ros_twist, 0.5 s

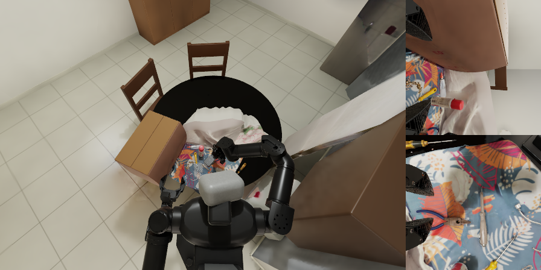R 416 -47 77, 3 -3 -100, 69 72 0, 36. L 271 242 200, 96 -11 -25, -11 -99 -1, 92. Camera -36 59 1340, 46 1 -89, 2 -100 0

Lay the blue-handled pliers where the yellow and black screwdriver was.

right_twist: {linear: {x: 0.006, y: 0.044, z: 0.003}, angular: {x: 0.04, y: 0.03, z: -0.01}}
right_gripper: {position: 0.038}
left_twist: {linear: {x: 0.000, y: 0.000, z: 0.000}, angular: {x: 0.00, y: 0.00, z: 0.00}}
left_gripper: {position: 0.092}
